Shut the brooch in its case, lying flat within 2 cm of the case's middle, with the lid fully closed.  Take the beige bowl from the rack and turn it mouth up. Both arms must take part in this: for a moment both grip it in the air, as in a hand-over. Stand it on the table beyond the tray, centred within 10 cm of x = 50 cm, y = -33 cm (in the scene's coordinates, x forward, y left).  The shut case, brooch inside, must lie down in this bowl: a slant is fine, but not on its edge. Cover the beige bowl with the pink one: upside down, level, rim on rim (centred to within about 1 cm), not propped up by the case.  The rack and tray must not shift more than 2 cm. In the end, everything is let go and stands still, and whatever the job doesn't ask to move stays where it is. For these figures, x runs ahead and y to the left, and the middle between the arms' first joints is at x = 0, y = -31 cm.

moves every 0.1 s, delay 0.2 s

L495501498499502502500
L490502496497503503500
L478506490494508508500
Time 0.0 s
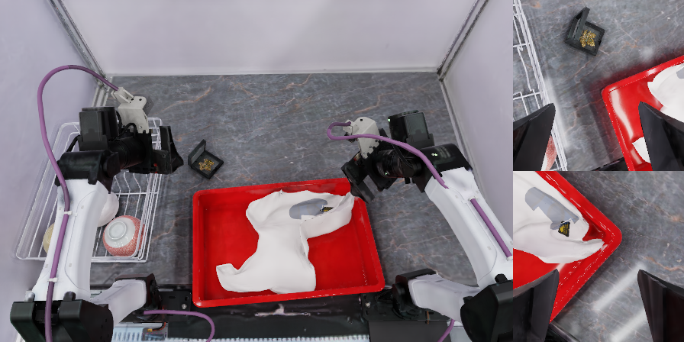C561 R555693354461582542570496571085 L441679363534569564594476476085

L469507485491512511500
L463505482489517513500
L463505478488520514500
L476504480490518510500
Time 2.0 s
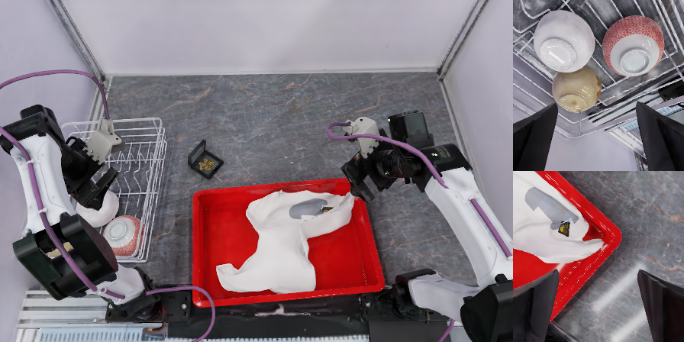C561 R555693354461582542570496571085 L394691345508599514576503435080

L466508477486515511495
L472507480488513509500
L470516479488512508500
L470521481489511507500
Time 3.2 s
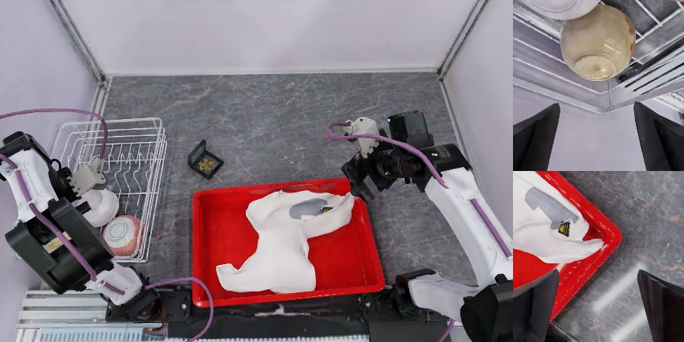C561 R555693354461582542570496571085 L371704335488599496559504420075

L496511492496502499500
L496511492496502499500
L497512492496502498500
L498512491496502498500
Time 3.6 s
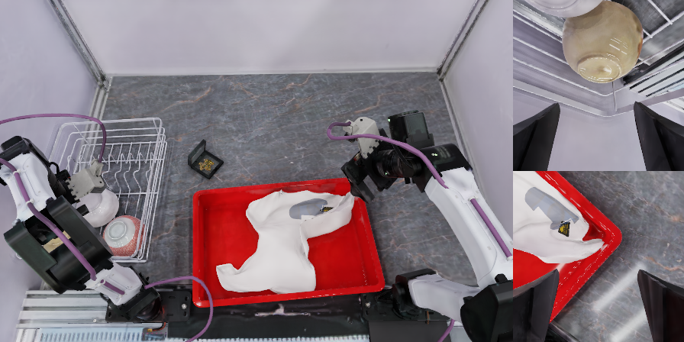C561 R555693354461582542570496571085 L369706334487599497558505419075

L499509492496501498500
L501507492496502498500
L502505493496501498500
L503505492496501498500
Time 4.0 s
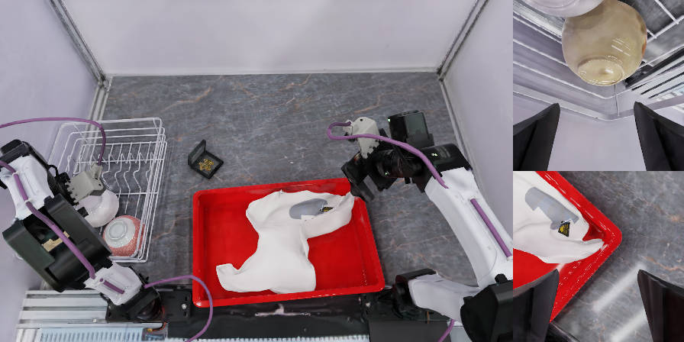C561 R555693354461582542570496571085 L367708334487599497558505419075

L503505492496501498500
L503505491495501497500
L503504492496501498500
L503502494497501498500
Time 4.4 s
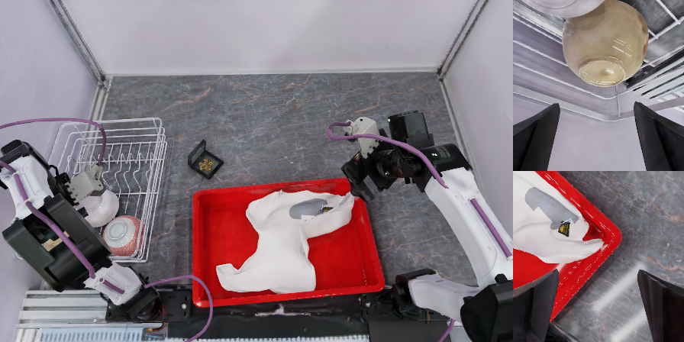C561 R555693354461582542570496571085 L367708334487599497558505419075

L504501495497501498500
L503500496
L502499497
hold
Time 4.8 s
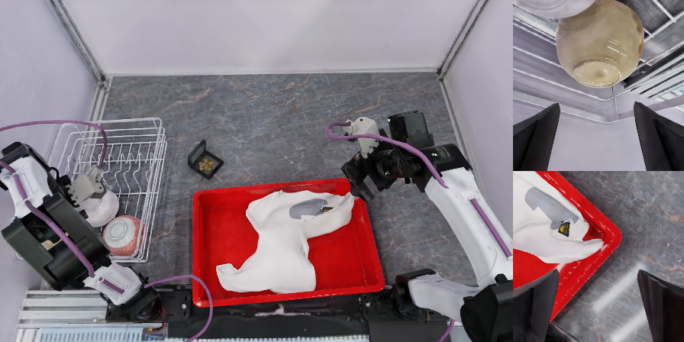C561 R555693354461582542570496571085 L368709332488599494557502418075

hold
hold
L499499502
L499499502
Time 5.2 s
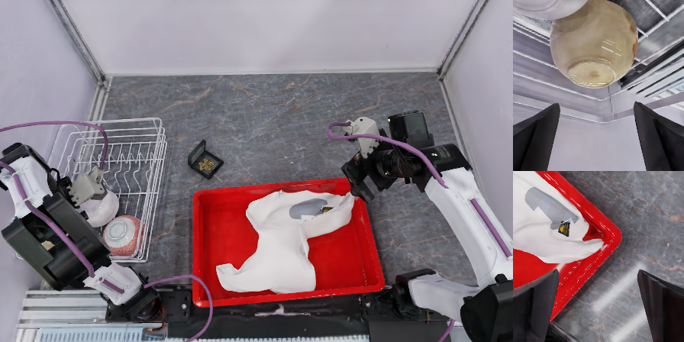C561 R555693354461582542570496571085 L368709332489599493557500418075

L499499502
L499498502
L499498502
L499498502
L497504502501499499500
L495510503501499498500
L494516503500499497500
L494517504501500497500
L495516506502501497500
L497514506503501498500
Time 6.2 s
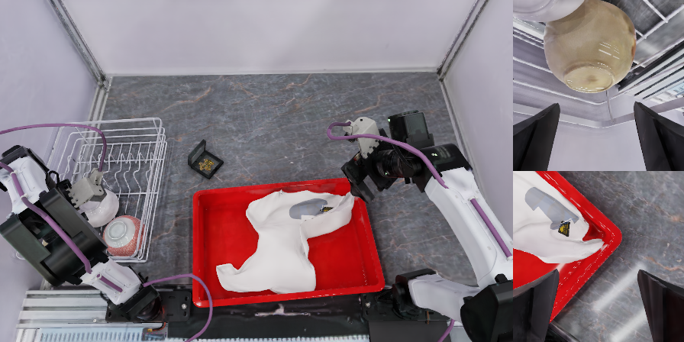C561 R555693354461582542570496571085 L367713331492599489558496419075

L498514506503501498500
L500512505503501498500
L501514504502501498500
L503515502502500498500
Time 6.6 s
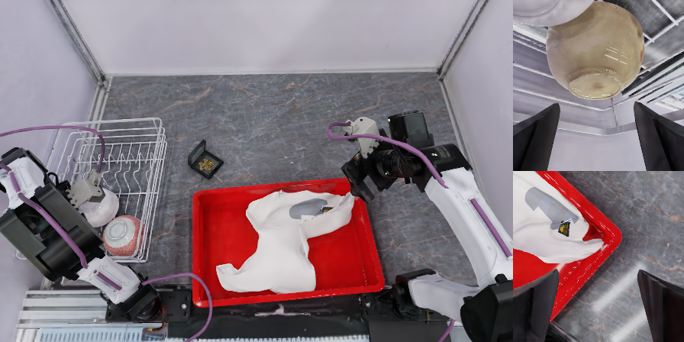C561 R555693354461582542570496571085 L366715332492599490558496418075

L504517501
L504515501
L503511502
L502508503
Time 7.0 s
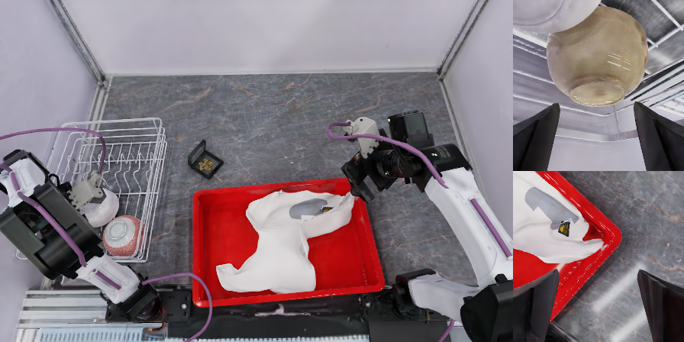C561 R555693354461582542570496571085 L366718332493599490558496418075

L503507502
L503507502
L504507501
L503506501
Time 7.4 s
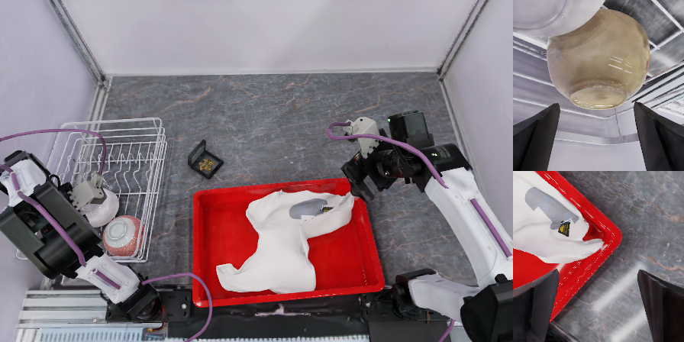C561 R555693354461582542570496571085 L366718332493599491558497418075

L502504501
L501502501
hold
hold
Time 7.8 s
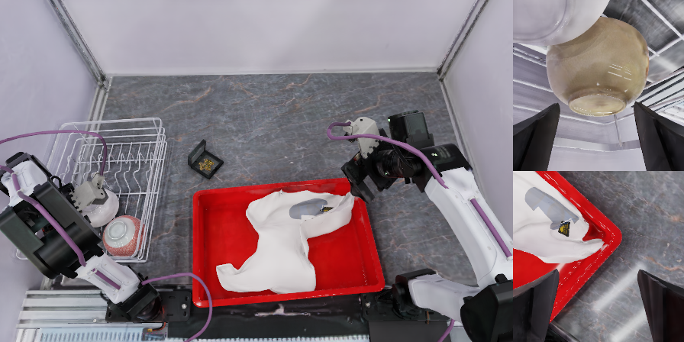C561 R555693354461582542570496571085 L366720333494599492558497418075

hold
hold
hold
L500499499500501500460
L500499499500500500460
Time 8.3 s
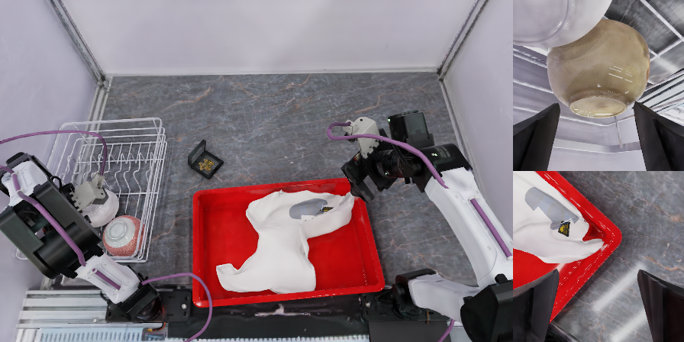C561 R555693354461582542570496571085 L366720333494600492558497418075

L500499500500500500460
L499499501500500500460
L499499501500500500460
L500499501500500500460
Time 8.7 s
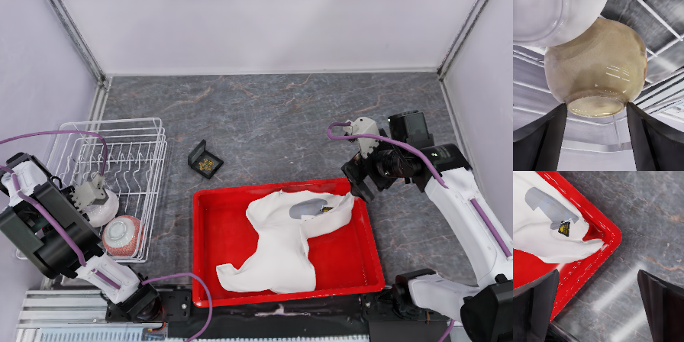C561 R555693354461582542570496571085 L367720332494599492558496418060

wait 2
L500495502
L501490503
L502478507
L504466510
R498499501499500501500 L505453514503498498490
R496498502498500502500 L507446516505496497490
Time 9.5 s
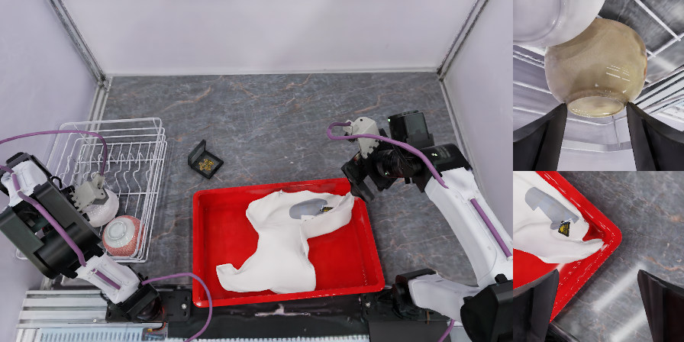C561 R555693354461582542570496571085 L367718333496600491558495418060

R496498503498501503500 L509454514505496496490
R491494506496501506500 L516456513508494493490
R486489509495502509500 L525458511508493490490
R485487510496501510500 L526462509508493490490
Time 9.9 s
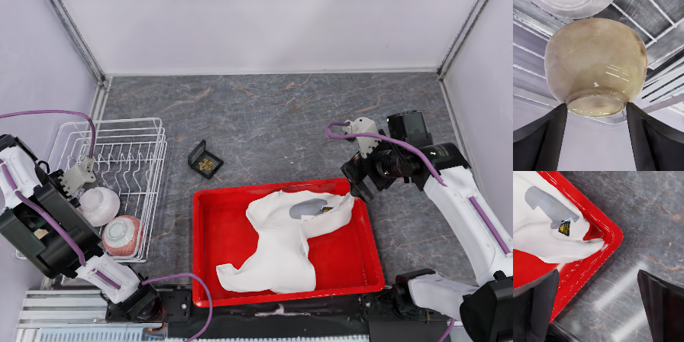C561 R555695354461583540571498571085 L367705338498600498560499420060

R481484512495502512494 L532462512510492489490
R479483512493502514494 L539464513512491488490
R480483512493502514500 L538467512512492489490
R479483512492502515500 L542463513514491489490
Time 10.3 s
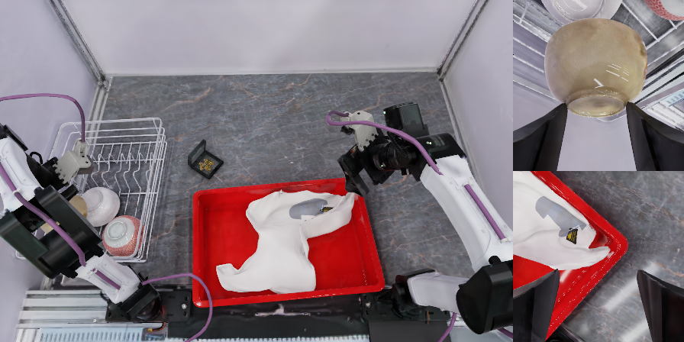C561 R552693357457582537571506570082 L372699340507600504564499423060

R478483510491503516500 L544461514516490489490
R479483510492502514500 L540463514515490490490
R478482511492502515495 L543463516516490488490
R477482511491503516495 L545463517516490487490
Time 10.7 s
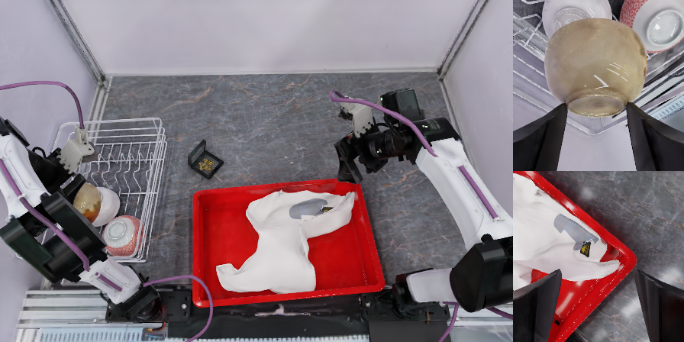C561 R546690361449580532572519567080 L382693343517597514569498428059

R479483509492502515500 L541466517515491488490
R478482511491502516500 L545465518515491487490
R477480511491502516500 L548466518514490485490
R480481511492502515500 L543469517513491486490
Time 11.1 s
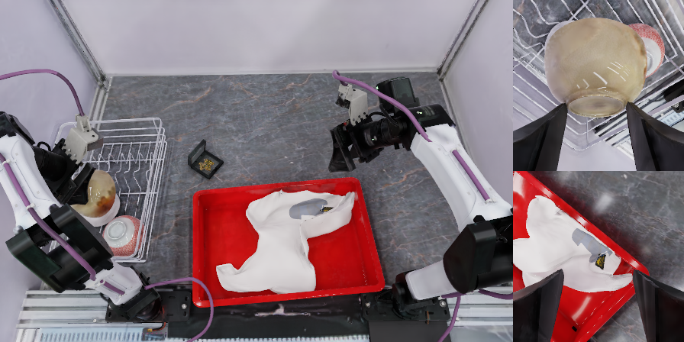C561 R541688365440575527571534562075 L393687347526593527575498434059

R479481511491502516495 L546471517512492484490
R478480511491502517495 L548473518511492482490
R480480511492502515500 L544476518510493484490
R479480512492502516500 L547479519509494481490
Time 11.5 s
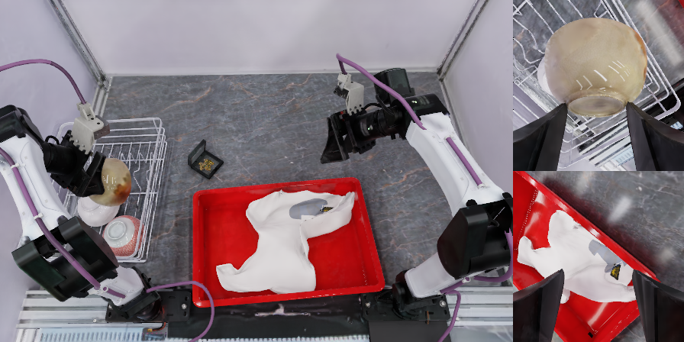C561 R535685368433570523568547556071 L404682351534587535580493440059

R477478513492503517500 L550481519507494479490
R479479513494502515500 L544482518507494481490
R477478515494502516494 L548482519506495479490
R476477516494501517494 L550482520506495478490
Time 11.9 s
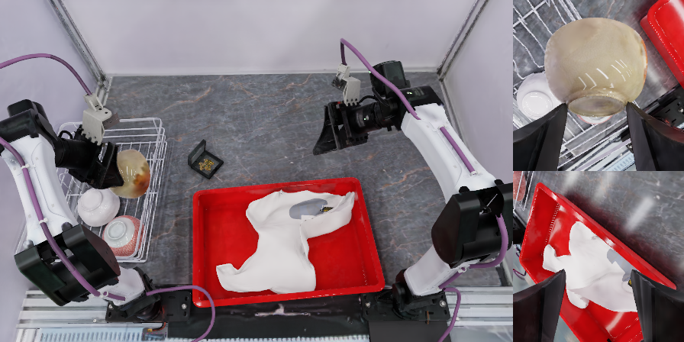C561 R531683371426565519565560548071 L416680354545581537580481444059

R478478515495501516500 L546482518506496480490
R477477516494501517500 L550482519505497478490
R476476516494501517500 L551481520505497476490
R477476515495501516500 L547480518505497477490
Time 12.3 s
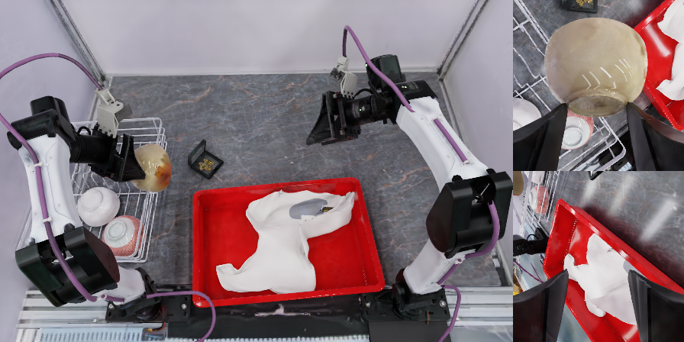C561 R526681375420558517559570540065 L427681357555575538579468448059

R476475515495501517495 L550479519505497476490
R474475514494500518495 L551477520505497475490
R476475513496500516500 L547476519506498477490
R475475514495500517500 L550475519506499475490
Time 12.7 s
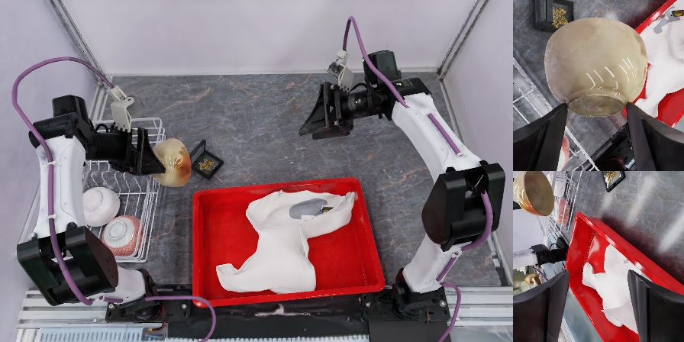C561 R522678378415551517553578532062 L437682360564567537575455452059

R474474514495500517500 L551474520506499474490
R477475513496499516500 L547473518507499475490
R476476513495499516494 L549470519507500474490
R476476514494499517494 L550467520508499473490
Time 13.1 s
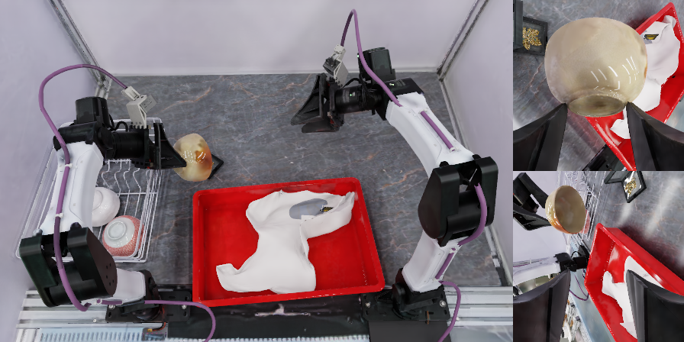C561 R516674383410540516543587523060 L451685364574556538567439458059

R478477512496499516500 L546466519509500475490
R477477512495499516500 L549465518509501474490
R478479511495500516500 L547461519509501474490
R479483510494499514500 L544461518510502476490
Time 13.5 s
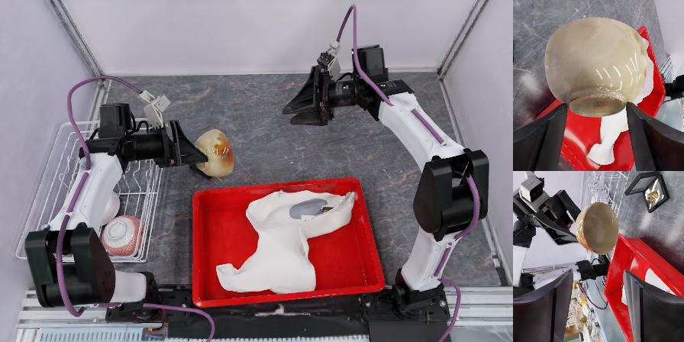C561 R511670387406530517533593516055 L462686368581544540557426464059

R482488508494499513500 L541461516510502477490
R485490506495499511500 L535463515510502479490
R487490504497498509500 L531466513510502482490
R489491502498498508500 L526467511510502484490
